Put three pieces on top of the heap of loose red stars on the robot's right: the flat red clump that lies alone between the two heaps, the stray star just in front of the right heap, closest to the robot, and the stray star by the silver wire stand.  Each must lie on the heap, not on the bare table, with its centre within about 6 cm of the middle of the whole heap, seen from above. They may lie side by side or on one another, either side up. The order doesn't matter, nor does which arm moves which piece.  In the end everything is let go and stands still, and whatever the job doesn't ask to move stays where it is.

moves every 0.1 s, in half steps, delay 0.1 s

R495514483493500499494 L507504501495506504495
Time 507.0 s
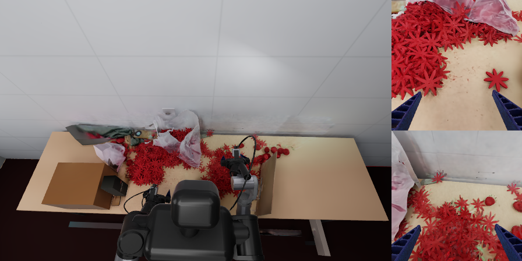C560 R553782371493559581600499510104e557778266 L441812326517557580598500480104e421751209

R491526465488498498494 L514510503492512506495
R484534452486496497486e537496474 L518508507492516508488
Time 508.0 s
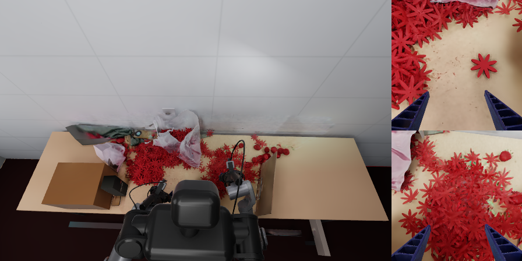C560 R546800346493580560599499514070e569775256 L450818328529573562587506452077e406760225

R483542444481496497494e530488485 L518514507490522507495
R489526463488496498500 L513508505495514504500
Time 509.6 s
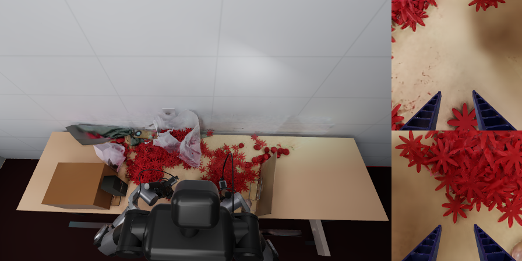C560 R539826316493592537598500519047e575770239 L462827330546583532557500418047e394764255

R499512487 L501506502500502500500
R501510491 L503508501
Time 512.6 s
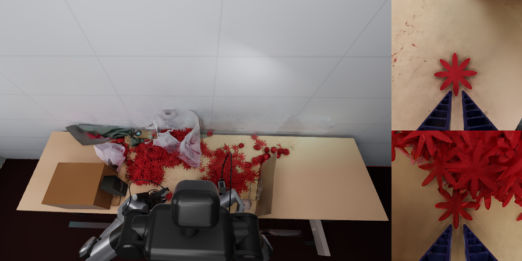C560 R539839315498597525600500509018e571773245 L446837315545584531557500418017e387752241

R496506502 L501510502
R498504501 L500506500
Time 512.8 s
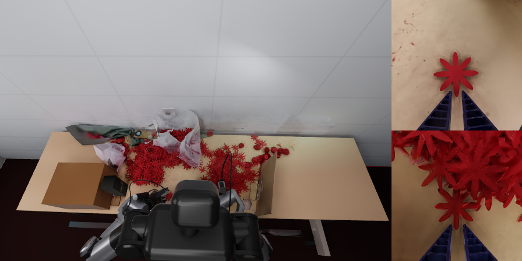C560 R539839315498597526600500509017e571773245 L446838315545584531557500418017e387753241

R497504499500500500483 L500502500500498500483
R497504499500500500483 L499500503500498500483
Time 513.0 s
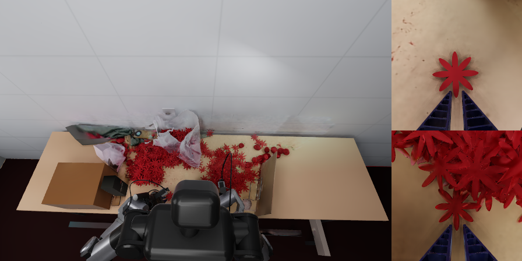C560 R539839315498596526600500509005e571773245 L446839315545584531557500418007e387753241

R498500496498500501495 L498500501500500500494
R497498499 L498500501500500500494
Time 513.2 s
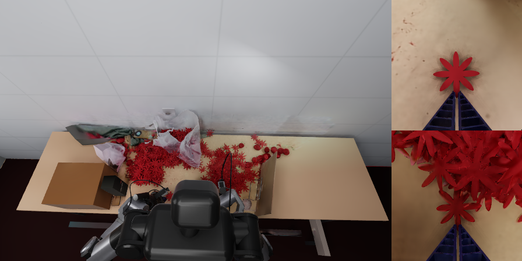C560 R539839315498597526600500509006e571773245 L446839315545584531557500418006e387753241

R497498499498500501496 L498500501500500500494
hold
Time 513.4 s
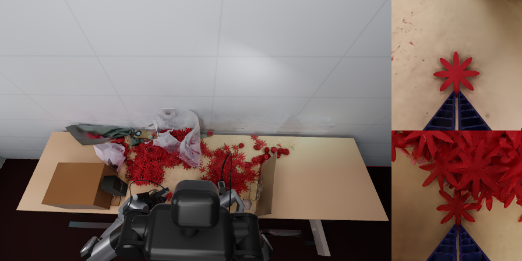C560 R538839315498597525600500509006e571773245 L446839315545584531557500418006e387753241

hold
hold
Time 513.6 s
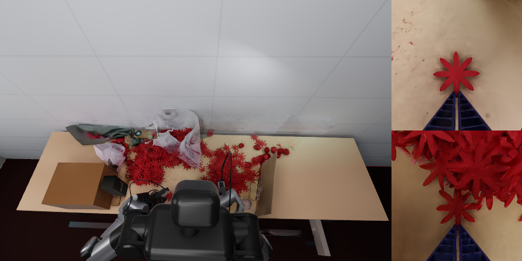C560 R538839315498597525600500509006e571773245 L446839315545584531557500418006e387753241

hold
R502482488504500500496
R503466477507500501496
R503448492515502500496
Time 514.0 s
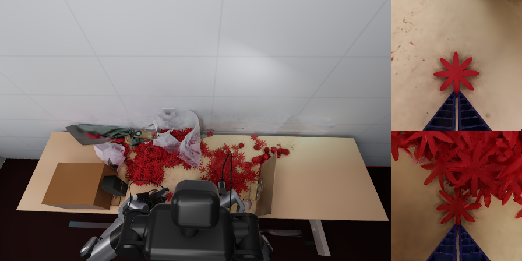C560 R539837314498596527600500509006e571772243 L446839315545584531557500418006e387753241

R504436516524506501496
R502444519522506501496
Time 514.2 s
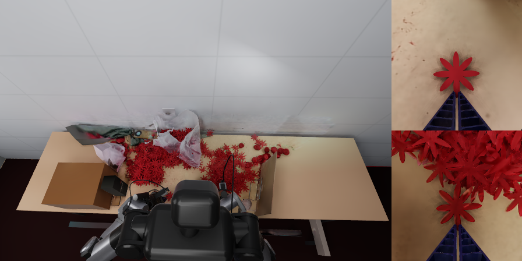C560 R540831314498594534600499507006e572771239 L446839315545584531557500418006e387753241

R510464535515514500496
R517476556511522500496
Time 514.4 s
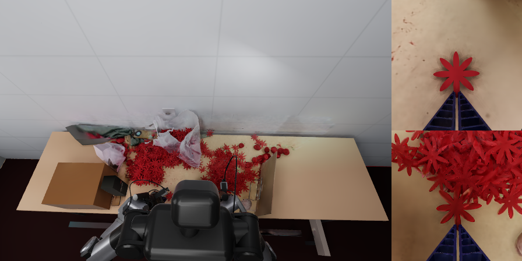C560 R540825317500591541600499502006e572771239 L446839315545584531557500418006e387753241

R521482559510522498496
R522490558509524496496
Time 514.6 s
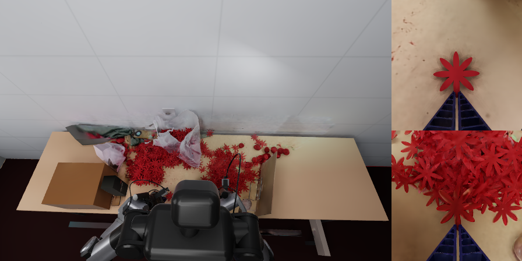C560 R542824322503590544600499495006e570772241 L446839315545584531557500418006e387753241

R524494561507526497496
R521496559506522499496
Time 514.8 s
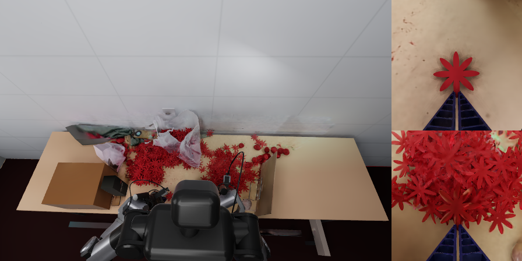C560 R544823329509588546599498486006e567774245 L446839315545584531557500418006e387753241

R522498558508524499496 L500484500502500499495
R525500563508526499496e498508555 L500468500503500497495
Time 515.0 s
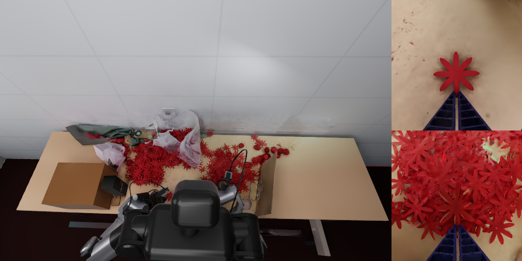C560 R548823336514587548597498474006e565776251 L446838315545584531557500418006e387752241

R521500559508522499496e506504556 L501468497
R521502554506518498496 L515460504502502495495
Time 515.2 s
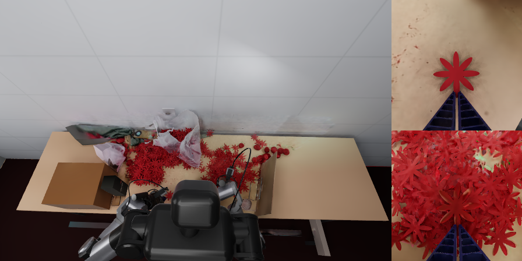C560 R549823341517586548595499468005e564776255 L446835315546583532557500418006e386751240

R517510551504516498496 L531446511504504494495
R514508544506514499496 L530448513504504494495
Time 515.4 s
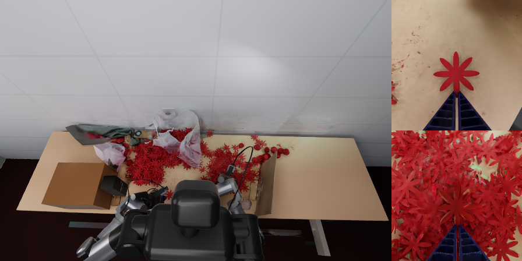C560 R551823347521585549592499462005e563777259 L448830316548582532556500417006e385750241

R509514527502508499496e516494528 L544466521504506494495
R506522519498504501496e525492528 L557482526501508497495
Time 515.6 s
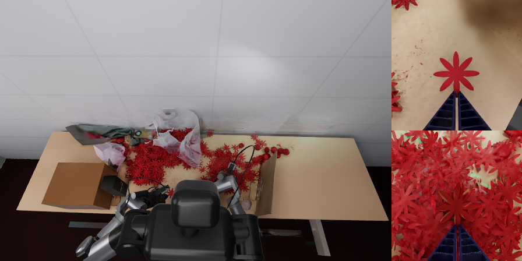C560 R552824351523584549590500457005e563777262 L451826318550580533555500416006e385751242

R506522519 L569482529500508496495
R502514510 L543488519503506497495
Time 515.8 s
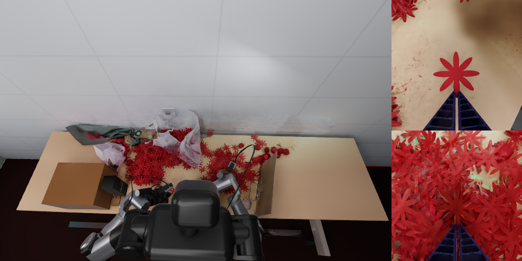C560 R553827353523584548590500456005e565776265 L457824321552580531553499415006e386754246

R501512506496500502496 L542494517501506497495
R501516508e514494518 L556494524499508498495
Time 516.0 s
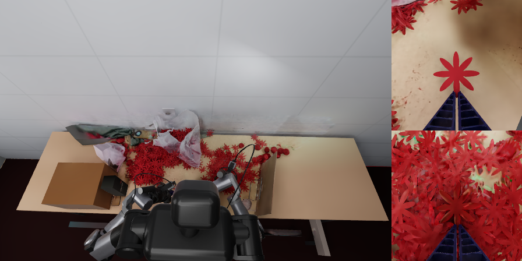C560 R553828353523585548590500456005e566776266 L462823323553579531551500414006e388758250

R503518512e517492519 L568490532502510495495
R502512506 L540496518501506497495
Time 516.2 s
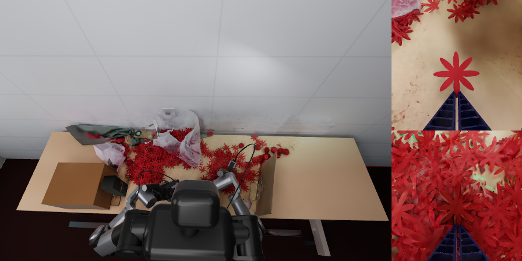C560 R553830354523585547590500456005e567775268 L468822326555578529548499412006e391761254

R499504503498500501514 L539498516499506498495
R500500500498500501513 L556498524499506498495
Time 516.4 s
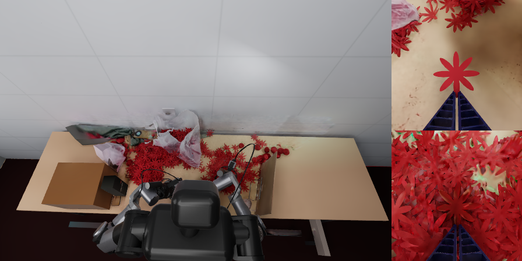C560 R553831355523586547590500456008e567775268 L473822328557578528545499411006e394764259

R500500500500500500508 L567496530501508497495
L542498517501506497495
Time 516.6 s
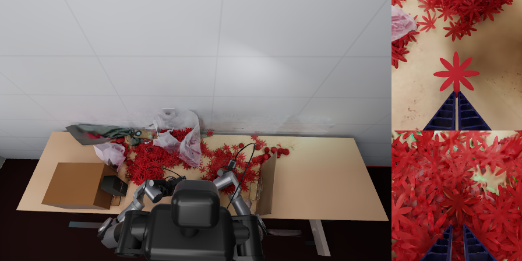C560 R553831355523586546590500456017e567775269 L478821331558577527544499410006e397766263

Re514494507 L540498518501506497495
Re515494509 L556500524501508497495
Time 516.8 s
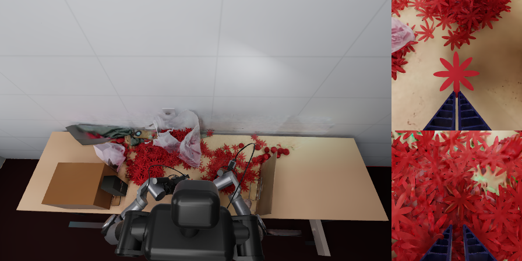C560 R553831355523585547590500456017e568775269 L482821333559576526542499409006e400768267

L566498528501510497495
L539500516
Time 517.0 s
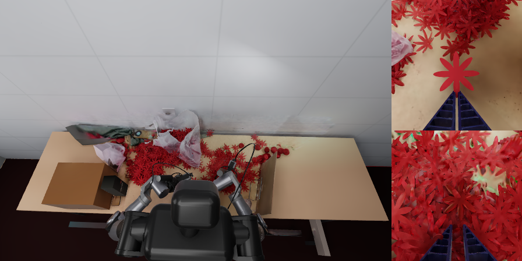C560 R553831355523585547590500456017e569774269 L489821336561576525539499408006e403770271

R498488494 L540500518499506498495
R496474491 L556500524501508497495
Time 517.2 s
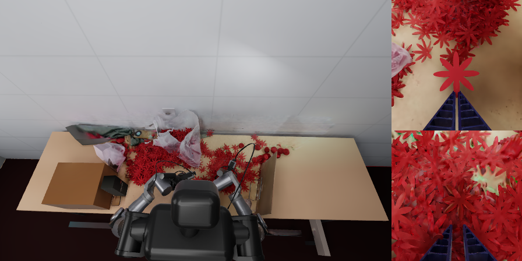C560 R553830355523586546590500456017e569774269 L493821338562575523537499407006e407771275

R496468491 L566496528503508497495
R498480496 L539500516
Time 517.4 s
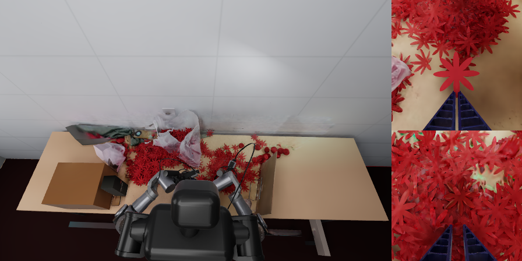C560 R552827353523586546590500456017e569774269 L501820341563574522534499406006e411772280

R516482487500510500500 L540500518499506498495
R534476472499520498500 L556502524501508497495
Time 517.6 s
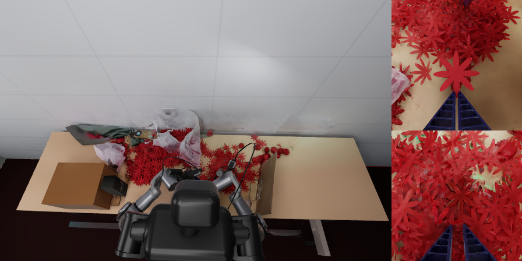C560 R553826353523586546589500455017e569774269 L503820343564574521533499405006e414772283

R538474473500522500500 L564498527503508497495
R540484472502524499507 L561502526501508497495
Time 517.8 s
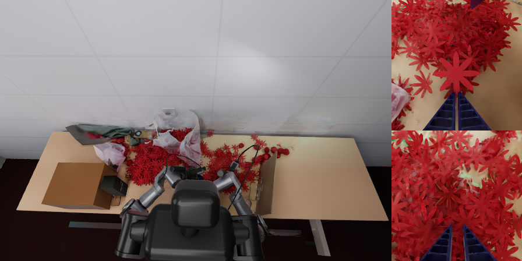C560 R556823349527586543586499448017e569775268 L509820346566573520530499405006e419772287

R550490470502528499507 L565502529500508496495
R543496473500524500500 L556502524501508497495
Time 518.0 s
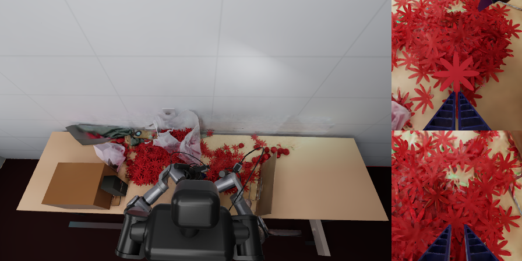C560 R562822345532586540579499439023e570775265 L518820350568571518526500403006e425772292

R549496473504528498505 L553504523499508498495e535480546
R558498467506532498505 L561506526501508497495e537474552
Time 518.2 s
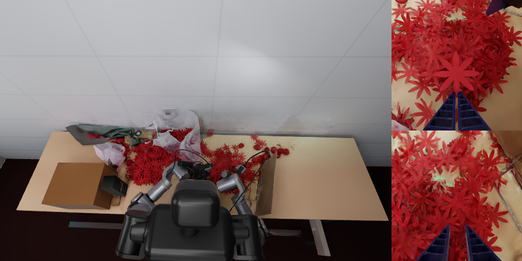C560 R565822343535586538574499433024e570775264 L522820351569571517524499403006e428771295

R544500475503522497500 L544506521
R540512476501516497500 L538510517500504500495
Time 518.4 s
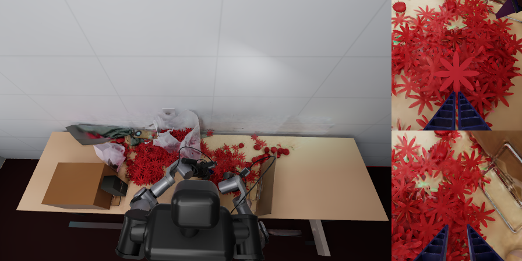C560 R571822340540585535567499426028e570775261 L527820354570570516522500402006e432768300

R543520473504516498500 L538514518
R543520473503516497500 L535512516500504500495
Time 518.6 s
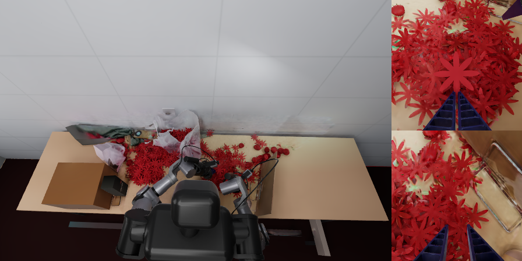C560 R576824336542584533562500421028e570775257 L532822357570570515521500402006e436767303

R528518484501508497500 L524520511e517478530
R518516492 L518526512e512478528
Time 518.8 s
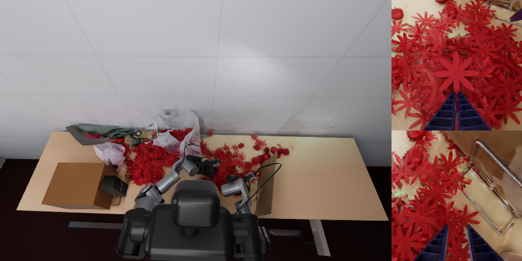C560 R578826335544584532559500419028e571775255 L535823358571569514519500402006e439765304

R515514494 L508528509
R511512495 L510520504
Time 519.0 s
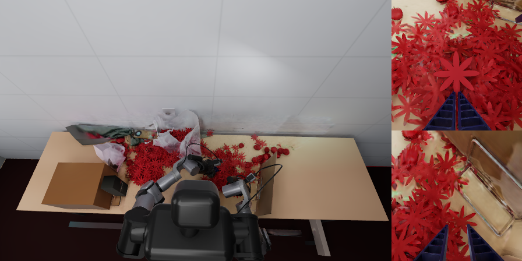C560 R579828334544584532559500419028e571774253 L536826360570570514519500402006e440763307

R507506497 L509510501
R506502499 L507510501e503486516
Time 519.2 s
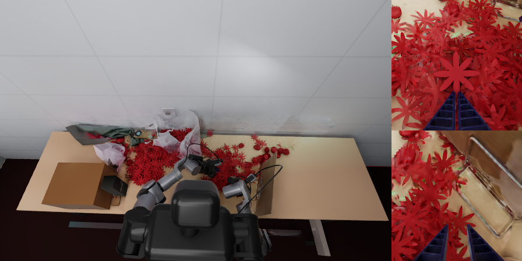C560 R580828333544584532559500419028e571774253 L537827360570570514519500402006e441763308

R505500502 L510510502e503484518
R505498502 L502514504
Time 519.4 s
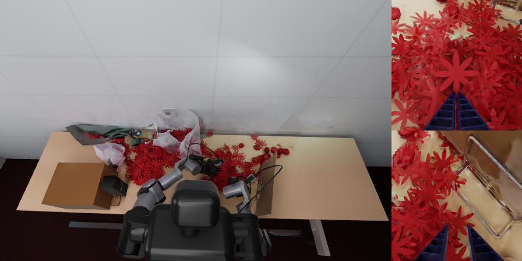C560 R580829333544584532559500419028e571774253 L538828360571569514519500402006e442762309

R503498501 L503512503
L509510501
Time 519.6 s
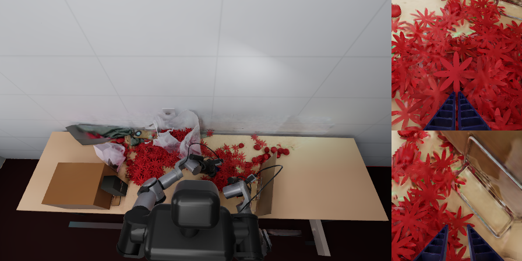C560 R580829333544584532559500419028e571774253 L538829361570570514519500402006e442761310

L509508501
L504504500e503488512
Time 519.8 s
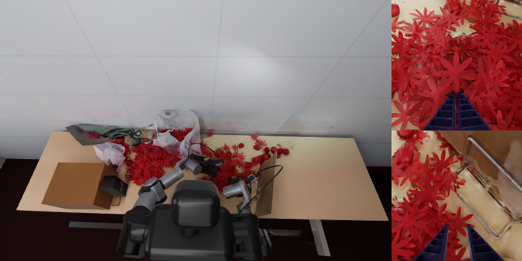C560 R581829333545584532559500419028e572774253 L539830362570570514519500402006e444760310

Le498490512
L497504499
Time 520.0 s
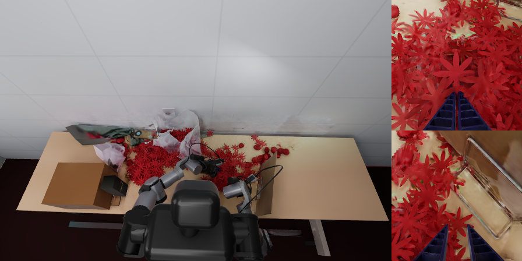C560 R581829333545584532559500419028e572774253 L539830362570570514519500402006e444760311

L501504497
hold
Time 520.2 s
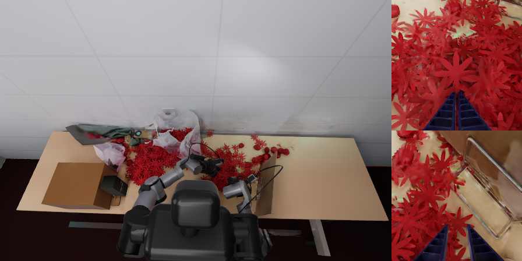C560 R581828333545584532559500419028e572774253 L539830362570570514519500402006e444759311

hold
hold
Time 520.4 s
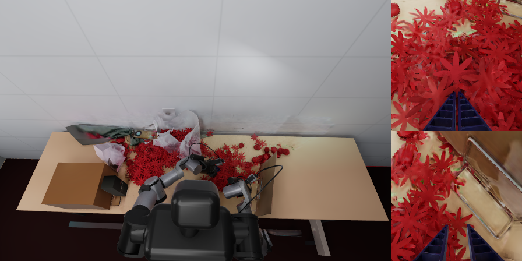C560 R580828333545584532559500419028e572774253 L539830362570570514519500402006e444759311

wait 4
R503506501499502503500 L500500500501500502514
R505510502499506503500 L500500500501500502512
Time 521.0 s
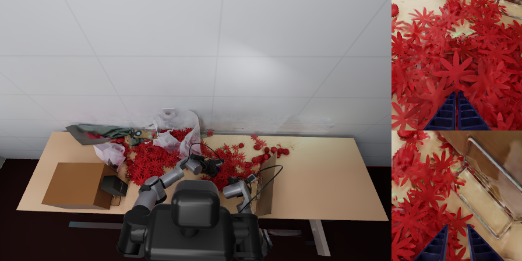C560 R580829333544584532559500419028e572774253 L539830362570570514519500402007e444759311

R512512503500510500500 L492480497498500501508
R510514504499510503500 L482462494
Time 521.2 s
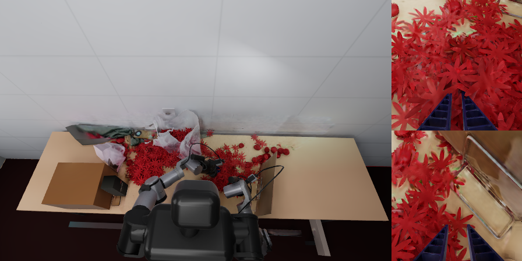C560 R581830333544584530557500418028e572774254 L539830361570571514519500402016e443759311

R512516503499510503493 L460460493502498499500
R512516503499510503493 L445464484502496499500e420494501
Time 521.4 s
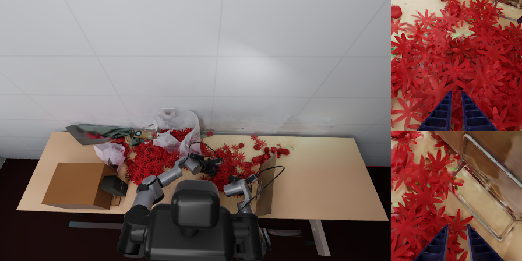C560 R582831334545585529554500416026e571774255 L536825361570571514519500402016e438759312

R510516502498508501500 L441470479499496503500e421492499
R508516503498508501500 L444474476501498502508
